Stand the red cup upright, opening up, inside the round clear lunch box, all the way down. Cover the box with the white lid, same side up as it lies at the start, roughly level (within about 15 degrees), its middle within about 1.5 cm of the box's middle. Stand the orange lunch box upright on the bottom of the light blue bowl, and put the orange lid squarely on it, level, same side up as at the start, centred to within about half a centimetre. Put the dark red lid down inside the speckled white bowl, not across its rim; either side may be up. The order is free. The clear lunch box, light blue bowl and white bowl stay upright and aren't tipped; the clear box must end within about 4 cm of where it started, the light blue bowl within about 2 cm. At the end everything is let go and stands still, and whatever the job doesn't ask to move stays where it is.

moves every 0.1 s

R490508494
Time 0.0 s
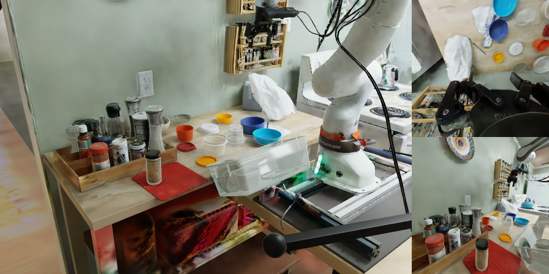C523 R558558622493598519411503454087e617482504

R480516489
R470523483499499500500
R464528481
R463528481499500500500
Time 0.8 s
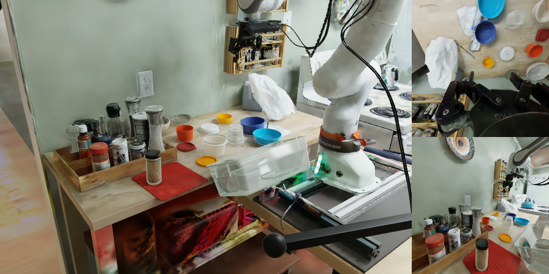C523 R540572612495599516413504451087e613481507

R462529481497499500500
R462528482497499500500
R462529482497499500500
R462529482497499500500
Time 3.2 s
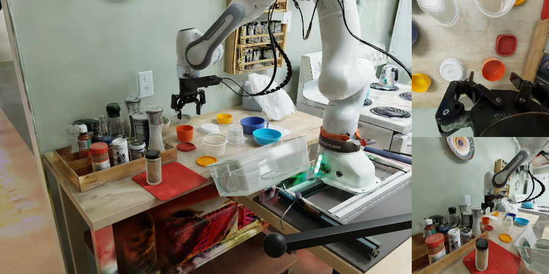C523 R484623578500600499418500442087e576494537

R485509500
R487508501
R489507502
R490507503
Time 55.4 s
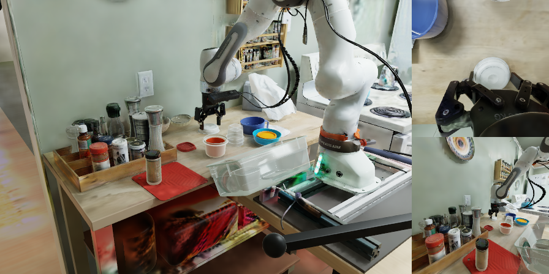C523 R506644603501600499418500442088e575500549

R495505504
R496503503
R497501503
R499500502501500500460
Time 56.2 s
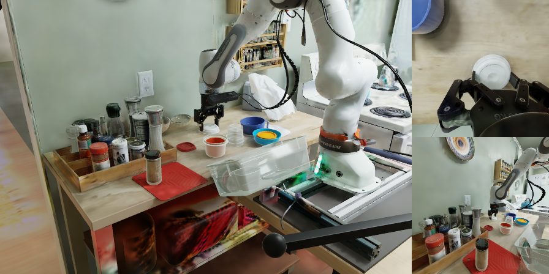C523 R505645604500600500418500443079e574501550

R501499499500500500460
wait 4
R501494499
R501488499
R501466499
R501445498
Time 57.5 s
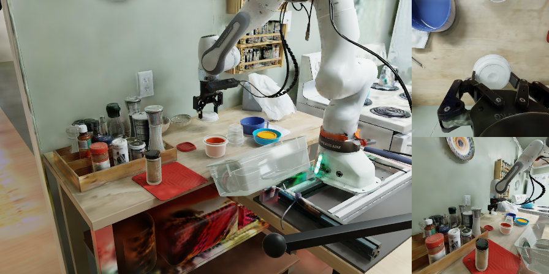C523 R504631606500600503418502442079e579496544

R505500490496500500490
R504500491497500500490
R503499493
R503497497
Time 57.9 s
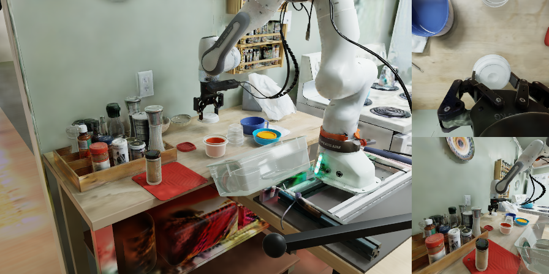C523 R505632604500600501418500443079e579496544

R502497499
R502497500
R501498500
hold
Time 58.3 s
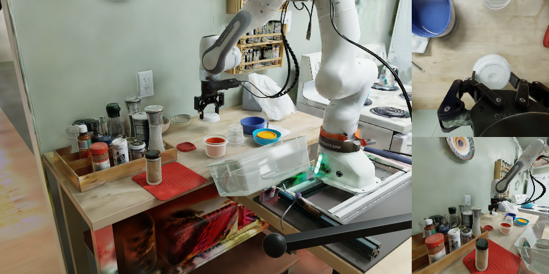C523 R505631604500600500418500442079e580495544

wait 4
R501494490
R502488479
R503483465
R504480456
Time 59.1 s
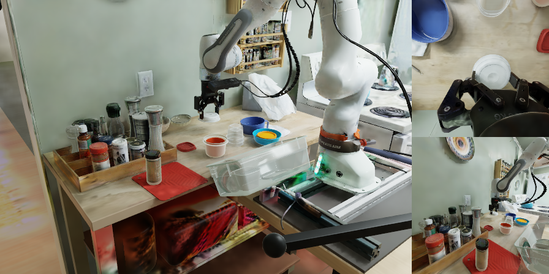C523 R505629598500600500419499441079e581493541

R505480454
R506482452
R507484452
R507486452
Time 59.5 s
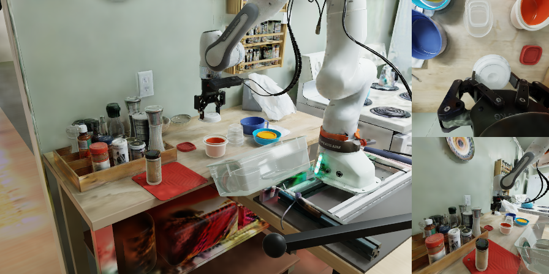C523 R506624584500600499420499440079e586488533

R507488451
R507489451
R506490453
R506492452
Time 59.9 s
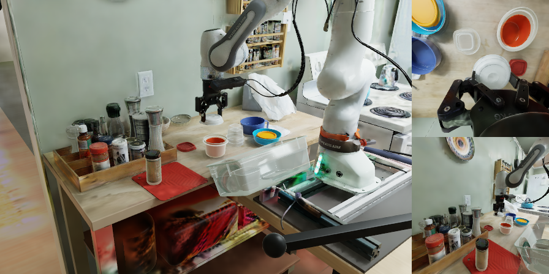C523 R508622570500600499420500440079e590485525

R506494452
R505496454
R504498454
R503500456501503501490
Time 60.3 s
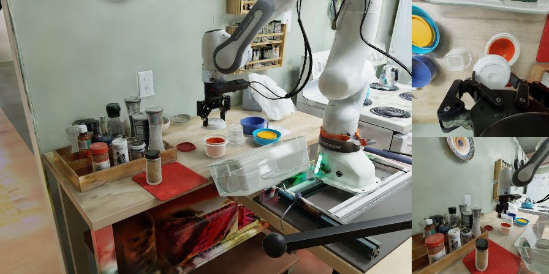C523 R510621555502600499420501440079e594484519

R502501462501503502490
R500504469501503502490
R499506476502502503490
R498507481502502503490
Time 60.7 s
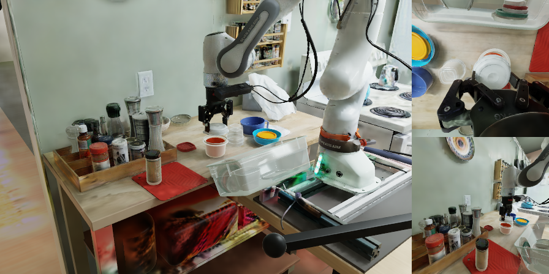C523 R511623546502600499420501440079e596483515

R497506484501503503490
R496507490501503502490
R494507495501503502490
R493508498501502503490
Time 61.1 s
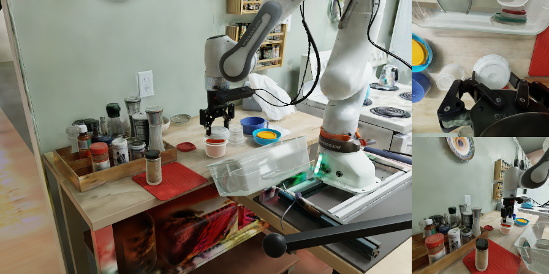C523 R512625543502600499419501441079e596483515

R493510499501502503490
R493512499501502502490
R493512499
R492510499
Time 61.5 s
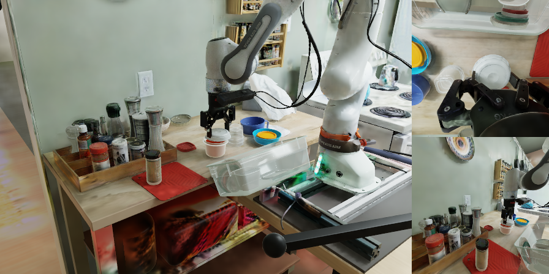C523 R513627542502600499419501441079e595483515

R491508500
R491506501
R491504501
R491504501
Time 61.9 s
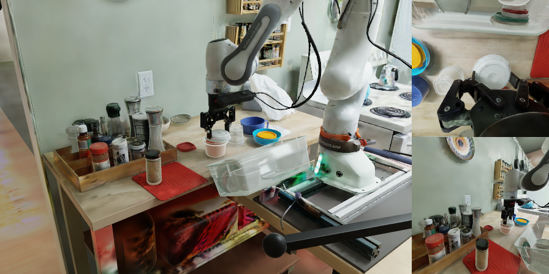C523 R513628542502600499419501442079e594483516

R491503501
R492503500501501501514
R494503500501500501509
R495501500500500501509
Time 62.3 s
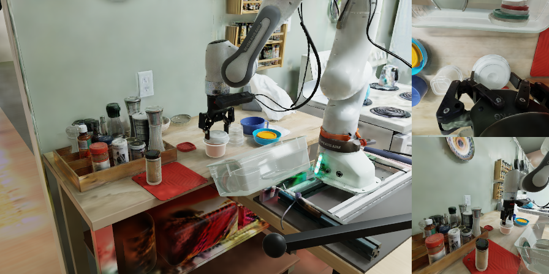C523 R512629542500600500418500442086e593484516

R496500501
R498499501
R499499501
hold
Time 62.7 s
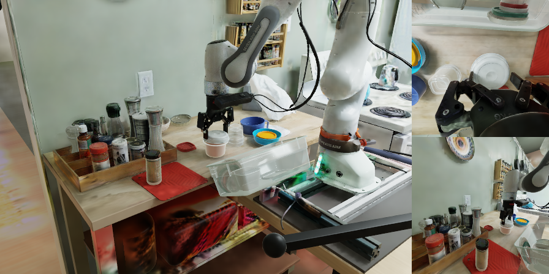C523 R511628542500600500418500442088e593484517

hold
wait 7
R501492500
R501484500
R496472502
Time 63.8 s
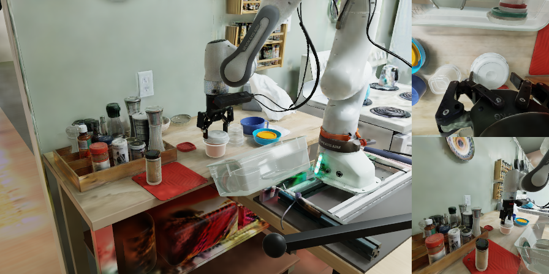C523 R510628542500600500418499443087e593484516

R492461505501499500500
R480466511504499502500
R470477516506499503500
R469489517506499503500
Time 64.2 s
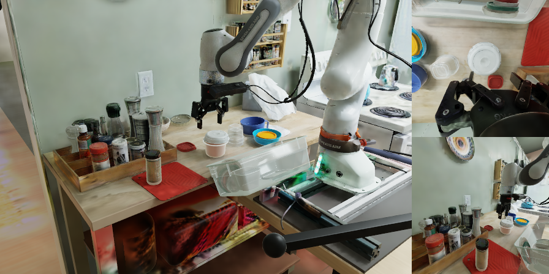C523 R504619545497600503419499442088e595483515

R467505519507499503500
R463517521507499503500
R462524522507500504500
R460531522506500505500
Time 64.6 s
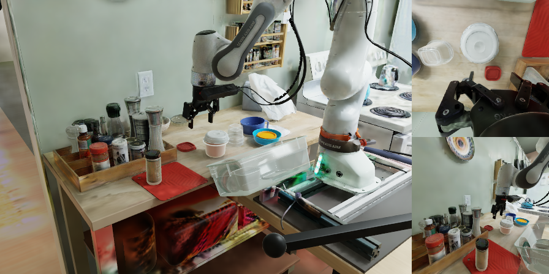C523 R495621550494599510420501440088e589485520

R461532521505500505500
R466529517504501504500
R470526513502501503500
R474521509502501503500
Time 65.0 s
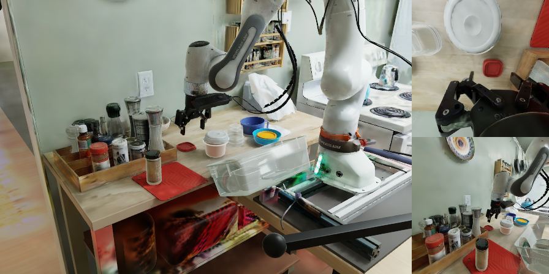C523 R487630555491599513420501440088e579490528

R477517507502500503500
R481514505502500503500
R486509503
R489508502
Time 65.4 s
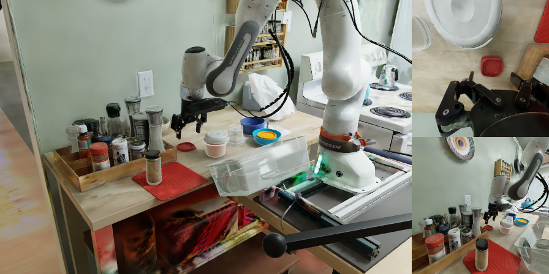C523 R484634557490599514420501440088e574493531

R490507501
R491508501
R491509501
R491510501
